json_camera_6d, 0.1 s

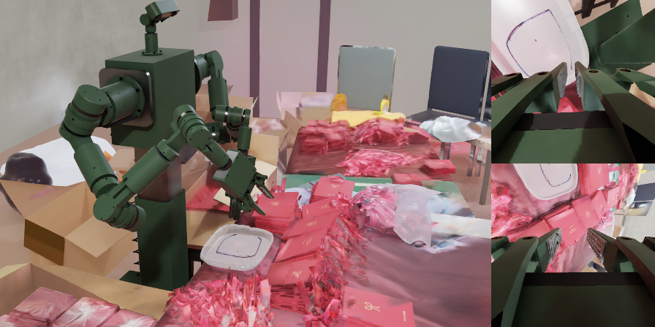R 53 112 1568, 48 51 71, 44 -84 31, 44. L -38 177 1941, -13 97 21, -72 -24 65, 13. Camera 918, 0 -94 -34
{"right": {"position": [0.053, 0.112, 1.568], "rotation": [-0.758, -0.170, 0.630, 0.444, -0.842, 0.307], "gripper": 0.044}, "left": {"position": [-0.038, 0.177, 1.941], "rotation": [-0.684, 0.070, -0.726, -0.718, -0.238, 0.654], "gripper": 0.013}}

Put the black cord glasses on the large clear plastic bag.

{"right": {"position": [0.053, 0.112, 1.567], "rotation": [-0.758, -0.169, 0.630, 0.444, -0.841, 0.308], "gripper": 0.046}, "left": {"position": [-0.035, 0.165, 1.939], "rotation": [-0.684, 0.070, -0.726, -0.719, -0.235, 0.654], "gripper": 0.015}}
